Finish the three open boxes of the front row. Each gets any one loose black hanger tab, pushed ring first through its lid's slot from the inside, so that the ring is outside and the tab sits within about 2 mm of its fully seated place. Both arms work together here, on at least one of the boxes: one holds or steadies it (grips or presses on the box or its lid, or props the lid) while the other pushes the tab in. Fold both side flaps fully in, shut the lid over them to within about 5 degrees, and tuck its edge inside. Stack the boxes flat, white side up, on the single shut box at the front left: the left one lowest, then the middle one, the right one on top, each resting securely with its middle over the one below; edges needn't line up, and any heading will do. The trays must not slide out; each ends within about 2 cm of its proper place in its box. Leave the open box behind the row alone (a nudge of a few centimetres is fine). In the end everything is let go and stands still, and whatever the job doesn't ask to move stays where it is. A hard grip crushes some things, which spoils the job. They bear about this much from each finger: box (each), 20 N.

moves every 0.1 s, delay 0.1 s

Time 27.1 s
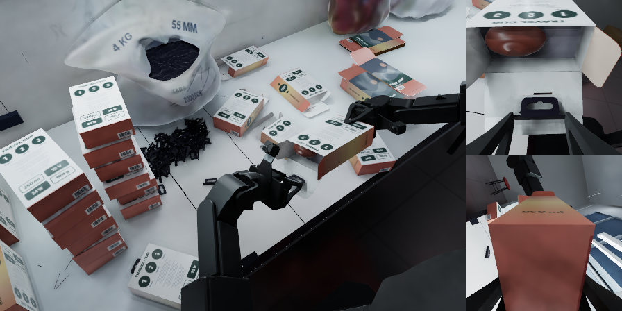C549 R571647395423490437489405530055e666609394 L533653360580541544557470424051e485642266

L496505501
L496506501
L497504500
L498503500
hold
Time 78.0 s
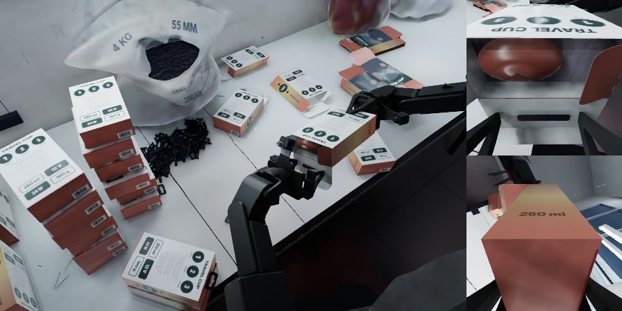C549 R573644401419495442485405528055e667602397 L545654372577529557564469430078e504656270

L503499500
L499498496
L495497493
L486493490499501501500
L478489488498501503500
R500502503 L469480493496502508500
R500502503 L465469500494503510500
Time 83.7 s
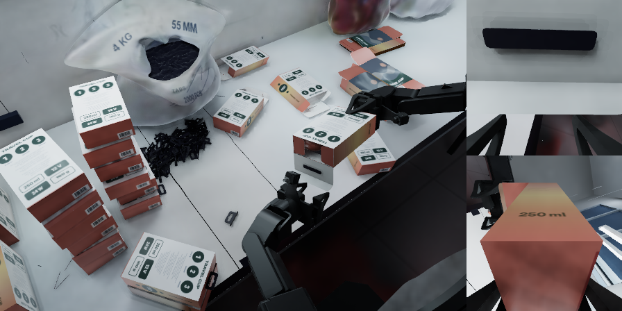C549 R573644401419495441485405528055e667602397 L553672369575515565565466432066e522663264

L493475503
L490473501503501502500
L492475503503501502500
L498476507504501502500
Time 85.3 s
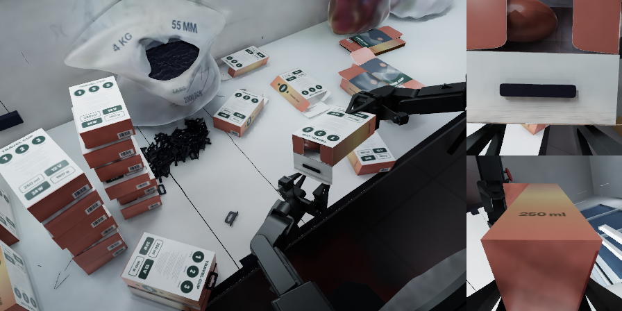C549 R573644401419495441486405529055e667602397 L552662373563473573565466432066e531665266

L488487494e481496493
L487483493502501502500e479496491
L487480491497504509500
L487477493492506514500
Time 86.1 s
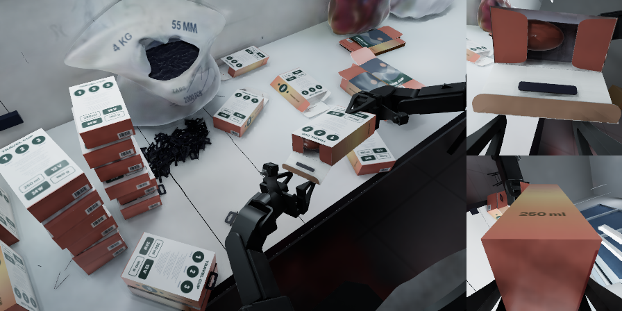C549 R573644401419495441486405528055e667602397 L539654368572507569566464434067e508658261

L502463505501505506500
L501469505501504505500
L505474508501503503500
L510476512503502502500
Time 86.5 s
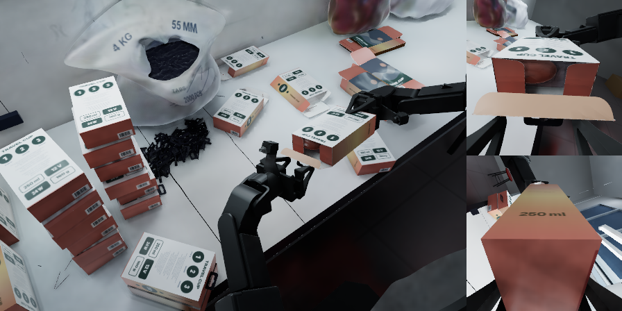C549 R573644401419495441486405529055e667602397 L538645370574514566566466433067e501654264

L515481513504502500500
L518484514503502500500
L519487513503502500500
L517487512503502500500
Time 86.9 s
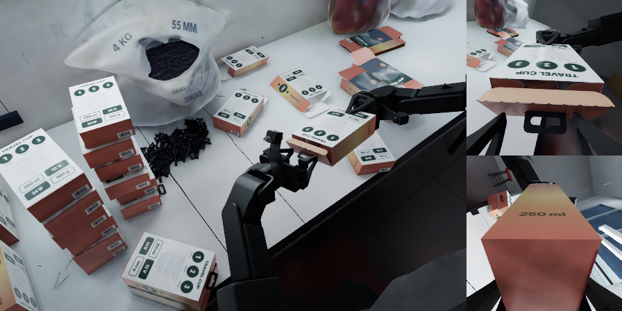C549 R573644401419495441486405529055e667602397 L542643374574514566566466433067e501654268

L512490508503502500500
L509490505503502500500
L506492504
L506492504
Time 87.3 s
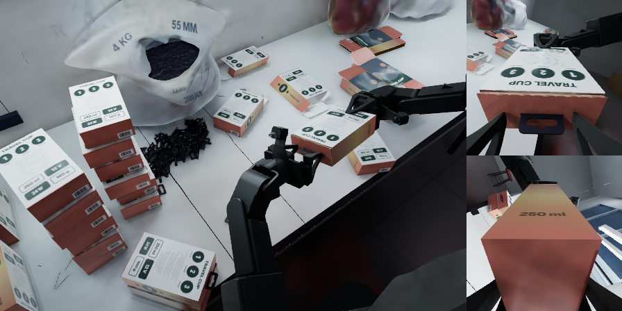C549 R573644401419495441486405529055e667602397 L543642375574513566566467432067e502655270

L506492504
L506491504
L505493503
L503496501
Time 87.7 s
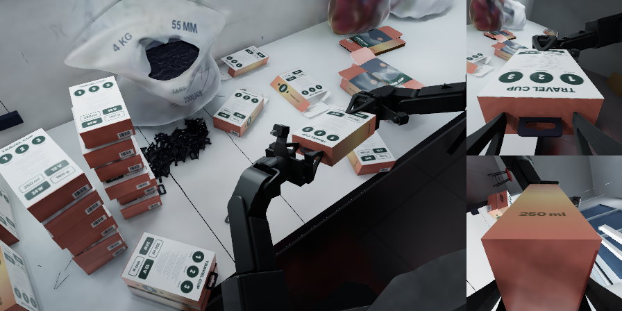C549 R573644401419495441486405528055e667602397 L544641375575513565565467432067e502654271

L503497501
L503497501
L503497501
L503497501
L494497492510502508513
L485498483519503515513
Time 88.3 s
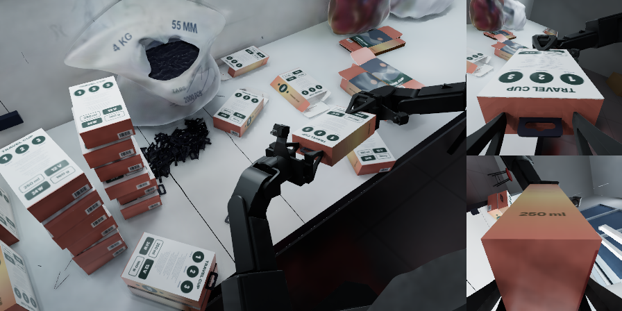C549 R573644401420494441486405528055e667602397 L545640375575512564565475428072e502654271

L480501486520502517508
L479505492518499519500
L487502495519500517500
L492498497521501515500
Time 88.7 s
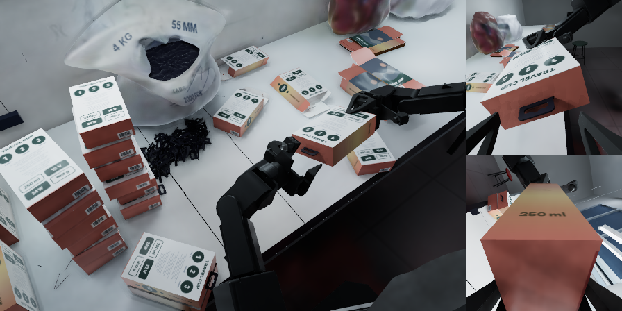C549 R573644401419495441486405528055e667602397 L540642371575514565562518424080e503655270

L497494497521502515500
L498494496521502515500e499500494
L497496493521502516500e481491484
L498503488519504520500
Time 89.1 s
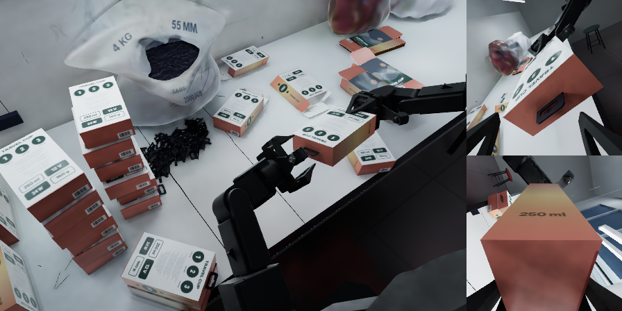C549 R573644401419495441486405528055e667602397 L539640372574508567552555435080e504655270

L497504489519504520500
L499504490519504520500
L498502492519504520500
L497502492519503519500
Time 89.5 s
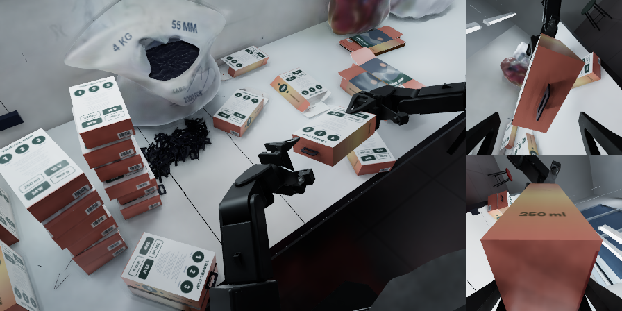C549 R573644401419495441486405528055e667602397 L539640371575508566530585456080e496651266

L502503497514502515500
L507506501509502510500
L514505509505502505500
L517505516
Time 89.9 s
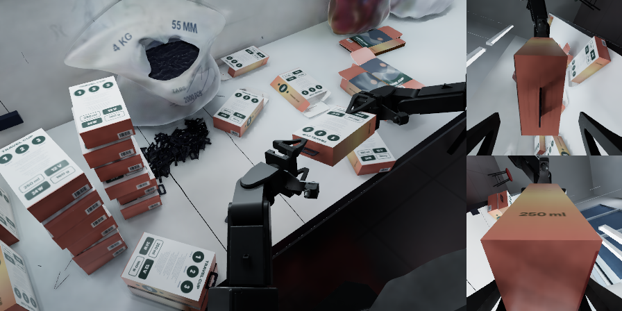C549 R573644401419495441486405528055e667602397 L542640371576508565515595472080e494649266

L519505520
L516508518
L509510514497498501500
L505509511497498501500
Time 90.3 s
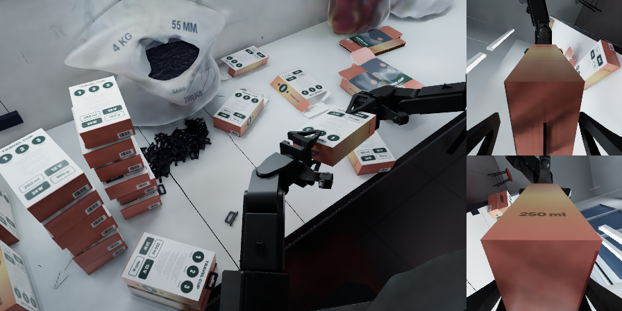C549 R573644401419495441486405528055e667602397 L551640378576507565515595472080e498651273

L501506506
L497507503
L494507501
L494508501
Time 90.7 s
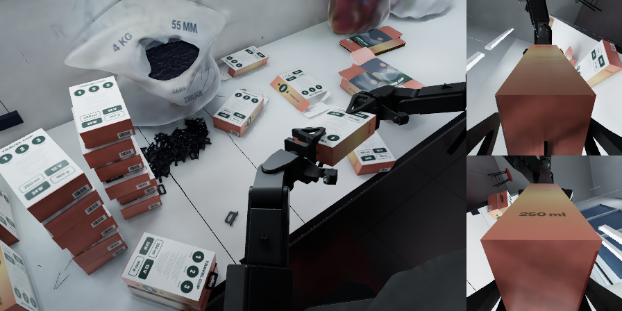C549 R573644401419495441486405528055e667602397 L552640380576507565515595472080e499652275

L494507501
L494507501
L495506500
L496504500
L497503500
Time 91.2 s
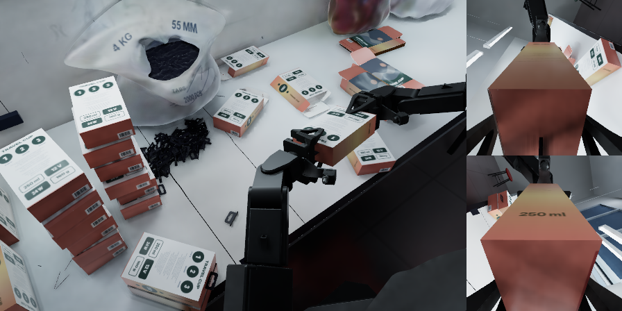C549 R573644401419495441486405528055e667602397 L552641380575508565515594471080e499652275

L497502500
L498501499
L498501499
hold
hold
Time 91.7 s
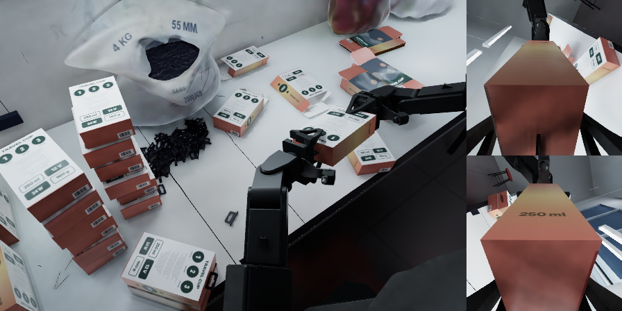C549 R573644401419495441486405528055e667602397 L551642380575509566515594470080e499652275

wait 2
L501500499500500500495
L500500500500500500495
L501500500501500500494
L500500500501500500494
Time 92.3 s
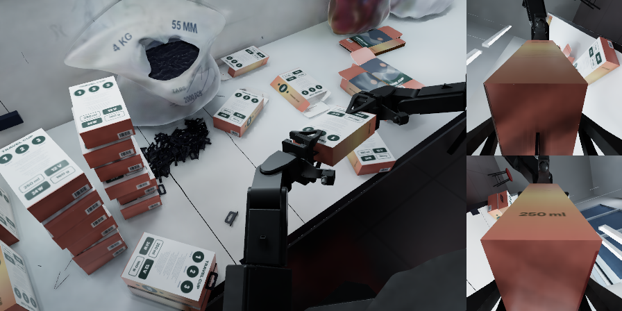C549 R573644401419495441486405528055e667602397 L551642380575509566515595471073e499651275

L500501500500500500494
L500500500500500500494
L500500500500500500494
L500500500500500500494
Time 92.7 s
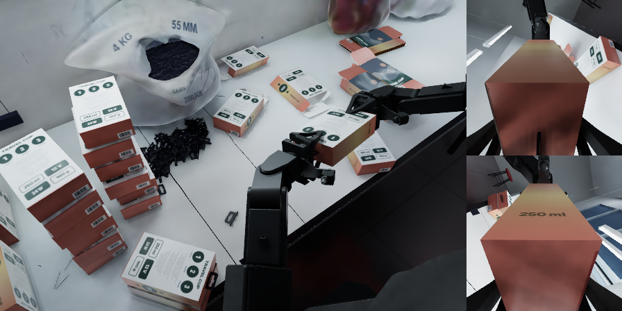C549 R573644401419495441486405528055e667602397 L551642380575509566515595471063e499651275

L500500500500500500494
L500500500500500500494
L500500500500500500494
L500500500500500500494
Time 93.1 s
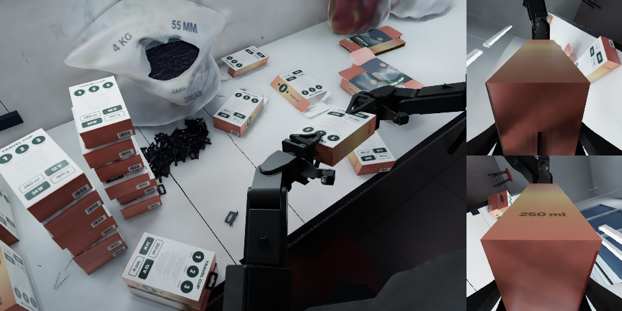C549 R573644401419495441485405529055e667602397 L551642380575508566515595471055e499651275

L500500500500500500494
L500500500500500500495
L500500500500500500495
L500500500500500500507
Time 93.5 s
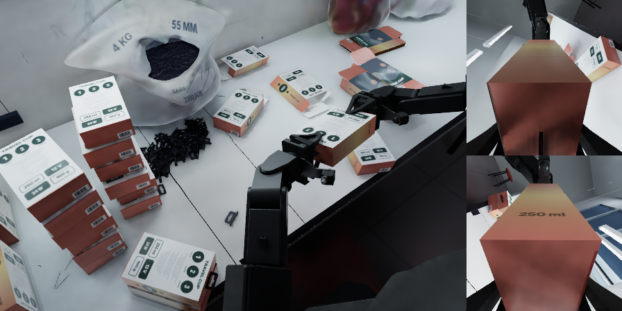C549 R573644401419495441485405529054e667602397 L551642380575508566515595471054e499651275

hold
hold
hold
R500500500500500500516
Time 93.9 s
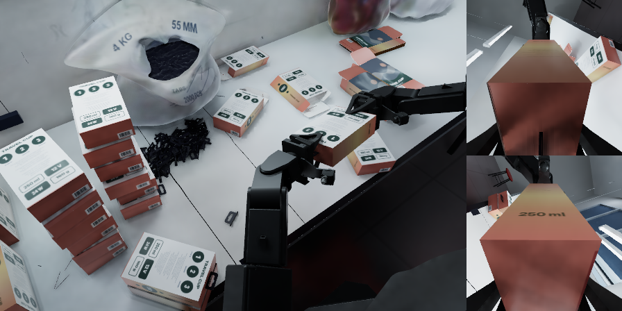C549 R573644401419495441485405529054e667602397 L551642380575508566515595471054e499651275

R500500500500500500516
R500500500500500500510
L502497500
L502497500
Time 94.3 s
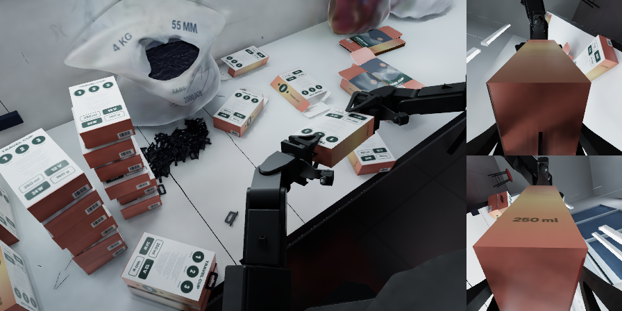C549 R573644400419495441486405529069e667602397 L550643380574510566514594470055e498651274

L502497500
L502498500
L502498500
hold
R511501509 L490497490
R521502517 L480496480
R528504527500503499500 L467498469500491502500
R534505532500505498500 L461500464501482504500
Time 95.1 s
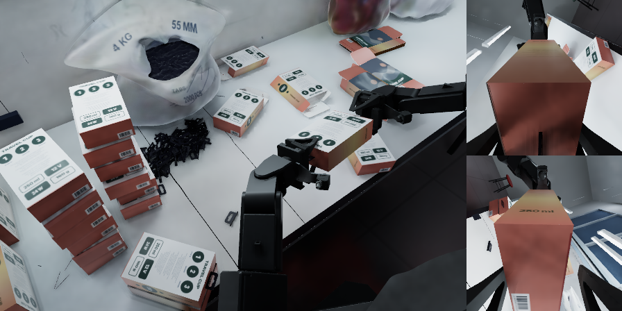C549 R578644403422493438486405529069e669601396 L543643375571511570515594470055e497651267

R531509532493513496500 L474500464502480503500
R526513530486520494500 L485498470502480504500
R522516520484520493500 L490495477503480504500
R517513517484521494500 L490494478503479504500
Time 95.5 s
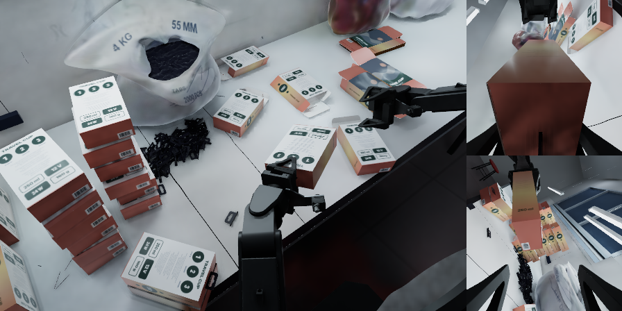C549 R587648414409489460490412547069e674601393 L532646364544515589518595475055e502653247

R513510513483520495500 L489497479502478504500
R511509508483519495500 L492497480503479504500e527506471
R510509507483519495500 L494495482504479503500e529506476
R511508507483518496500 L494496481502480503500
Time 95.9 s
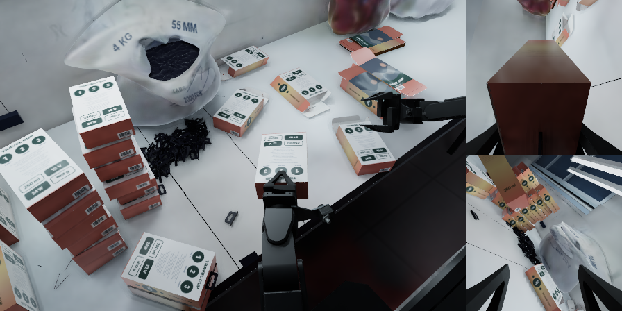C549 R591652421401490494503428569069e680600390 L524649356509516598517597482055e513656235

R511508507483518496500 L494498481502479502500
R510508508483518495500 L492496482503478503500
R510507507483518495500 L491498482503479503500
R510507508483519496500e514499490 L490499482503479503500
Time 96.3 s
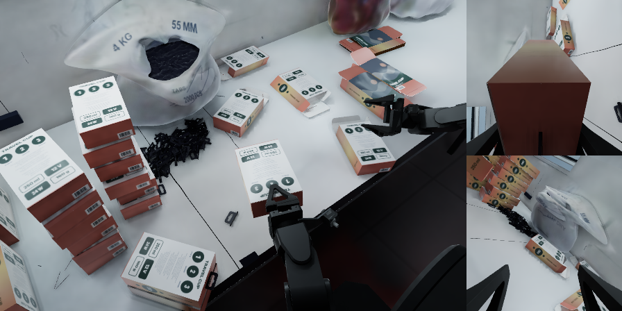C549 R595657426403499524521448583069e685599387 L519651349476515596515598488055e526658228

R509507506483518496500e513500490 L488501481502478503500
R509507507483519497500 L488502481501477502500
R509504509485519497500 L486506480501477502500
R508506507484518496500 L485509480501478503500
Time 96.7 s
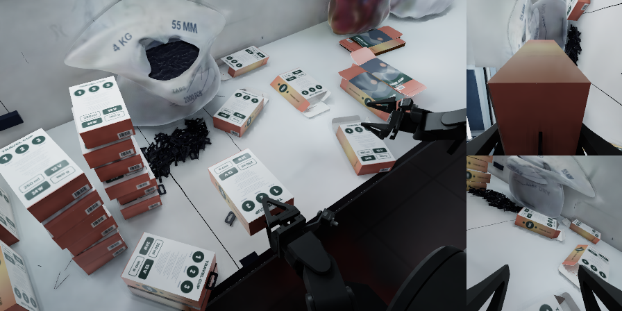C549 R599662431415515551544467583069e688599384 L513651341445509583511599497055e540659225

R508507506483518496500 L482515478499477503500
R507505507484518496500 L480518477498477502500
R507505508484518496500 L477519474499477502500
R506505508484518497500 L473519471499477503500
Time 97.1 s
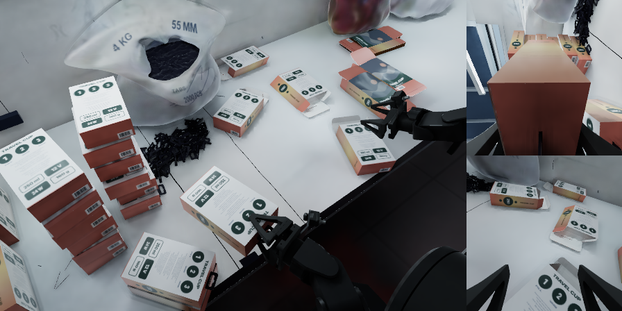C549 R604667435435537567566484573069e688599384 L504654331420504559506600501055e550660225

R503505508484518498500 L466524467498479503500e507499499
R500506508484518498500 L462526465498481502500e499499497
R494505509485518499500 L466530471497486502500
R494506511485518499500 L472531477497490502500
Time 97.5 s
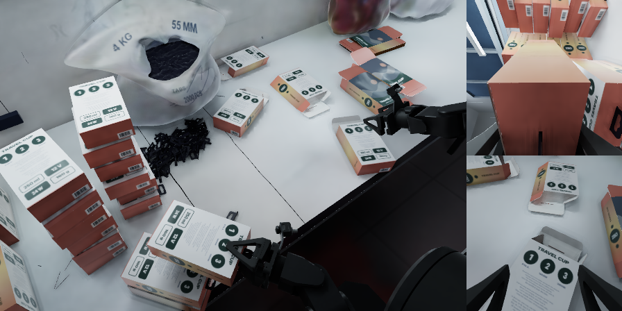C549 R610673439461558571585494552069e686601385 L490662318406501535502600503055e554660225

R494509514484518498500 L483530488497494501500
R496511518484519497500e478520508 L489525495498497501500
R495516525487519498500e472523509 L494517500
R494523527488518498500 L495512500
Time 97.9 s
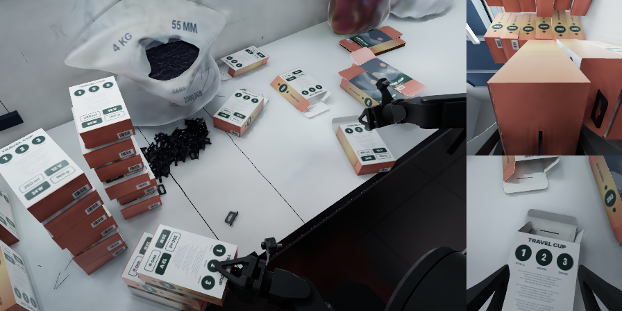C549 R609678444482576562596500529069e678607388 L487673314405501530502600501055e553660225

R493522525491512498500 L495507501
R493517523497507499500 L495505501
R501513512498504499500 L496504501
R501508503 L496504500
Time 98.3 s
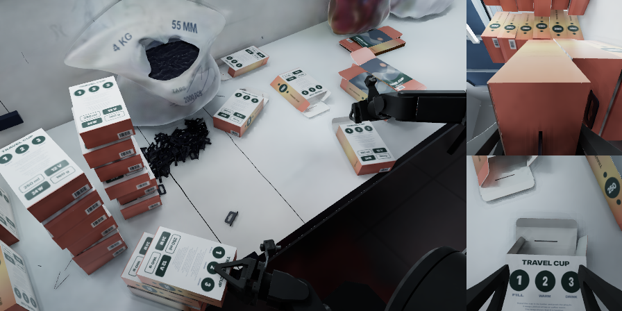C549 R607684452490581558599500517069e670612391 L487674315405500530501600502055e553660226

R500503500 L496504500
R499503500 L496504500
R499503500 L496504500
R499503500 L496503501
R498502500 L497503500
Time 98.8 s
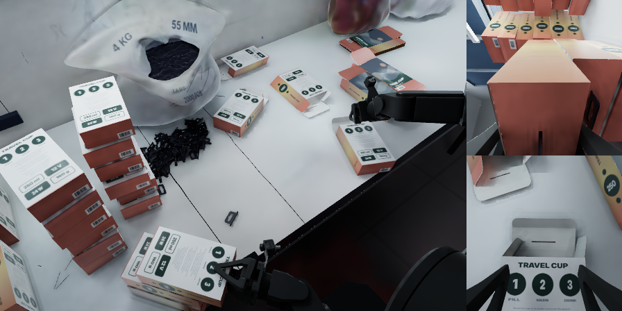C549 R608685452491581558599500516069e669612391 L486674315405500530501600502055e553660226

R498501500 L498503499
L499502499
L499502499
L499502499
L500502499
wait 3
R499510510500501499495 L500501499499500500514
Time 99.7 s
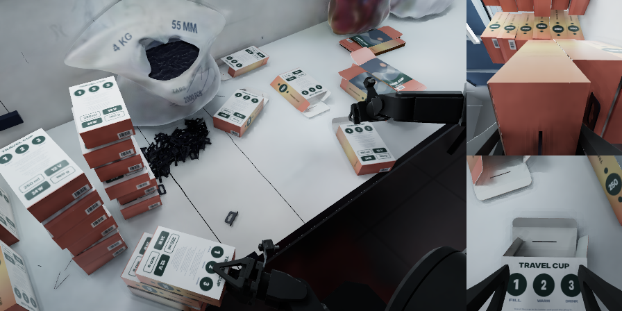C549 R608685452490581557599500516069e668613392 L486674315405500530500600501055e552660226

R499520519500501499495 L500501499499500500514
R501526521501502499493 L500500500500500500508
R508526518501503499493 L502496501
R510526507500502498493 L511496499
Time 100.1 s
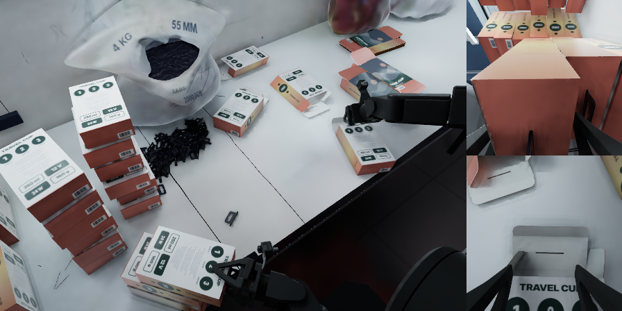C549 R605694458489581557599501516059e663616392 L485675314405501530501600499067e553660225

R510526498500502498493 L521497496
R506522492500501499493 L532498492
R506523488498501499493 L541499492
R505522480496499498493 L536497495502501498500
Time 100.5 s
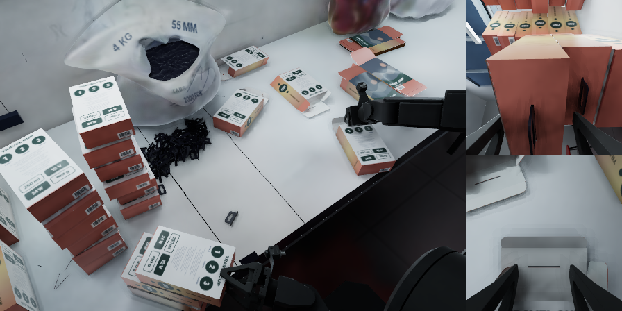C549 R607696461490579561599501514049e661618392 L493675311404499529499600498067e556658223

R505521472494497497493 L527497497
R504520460492494497493 L514492499e502497495
R505520450490492497493 L508490501e497499497
R508519448491492496495e521506487 L504482503
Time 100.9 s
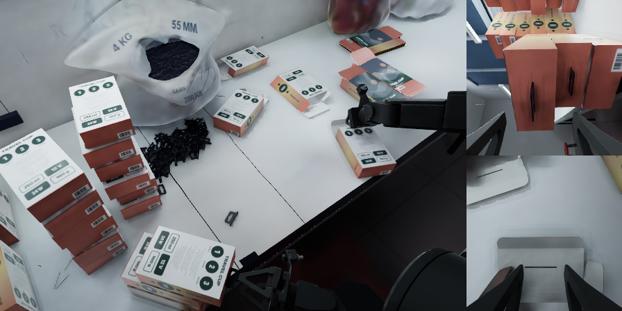C549 R606696455488581558598501518038e663618391 L500675310405501530500600498067e560657221

R509519449491493496500e520506487 L501475500
R508519458492495498500 L502479500503500501500
R509518468494496497500 L503487500503500501500
R511518477495498497500 L492495504
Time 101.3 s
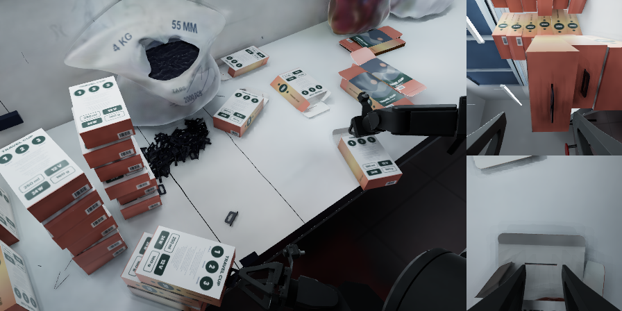C549 R605697446485583554597502524036e668619389 L499671310404500529500600499067e559657220

R511518480495499497500 L481495507
R512509485495499496500 L473493510
R510499490495499497500 L468492511
R508485492497499497500 L472495509e476505508
